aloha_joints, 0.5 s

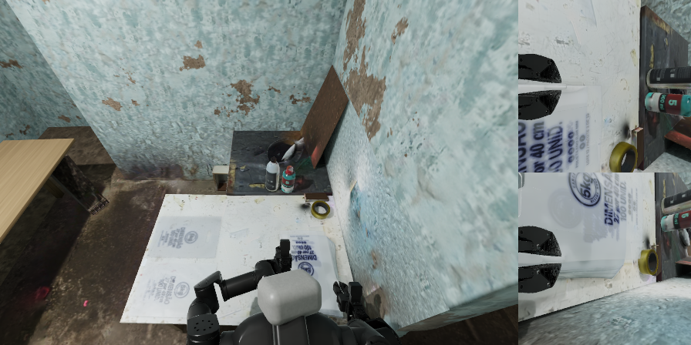R joints 59 -22 -19 -148 -37 34 -14, 283 -326 122, 76 -4 -64, -6 -100 0, 9. L joints -42 17 -76 -100 80 13 78, 479 -66 127, 77 -6 -64, -7 -100 1, 9. Camera -59 78 1353, 67 -3 -75, -5 -100 0
[-0.741, 0.303, -1.327, -1.749, 1.399, 0.231, 1.356, 0.10, 1.022, -0.387, -0.336, -2.582, -0.651, 0.595, -0.241, 0.10]

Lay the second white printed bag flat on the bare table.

[-0.746, 0.376, -1.312, -1.777, 1.408, 0.233, 1.315, 0.00, 0.948, -0.402, -0.240, -2.595, -0.635, 0.639, -0.328, 0.00]
